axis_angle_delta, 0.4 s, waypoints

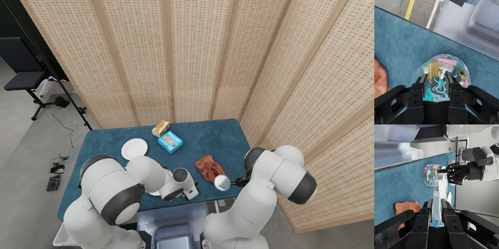R 292 -365 139, 5 94 -34, 2 34 94, 13. L 279 -98 67, 11 -20 -97, -49 84 -22, 30. Camera -57 -39 1108, 65 -4 -76, -2 -100 3

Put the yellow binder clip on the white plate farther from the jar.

right position: 0.0 0.0 0.0; gripper: 0.0
left position: 0.3 -0.6 -0.9; rotation: 0.92 0.29 -0.25 1.0; gripper: 3.0
